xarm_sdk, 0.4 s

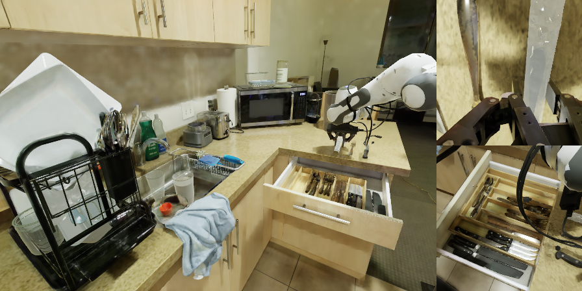R 567 -610 24, 3 -30 -95, 99 13 -1, 32. Camera 324 675 498, 63 -69 -37, -75 -66 -6
arm.set_servo_cartesian([566.9, -609.7, 24.2, -179.7, 17.4, 97.5])
arm.set_gripper_position(311)

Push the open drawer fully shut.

arm.set_servo_cartesian([565.0, -608.8, 24.1, -179.4, 17.1, 97.4])
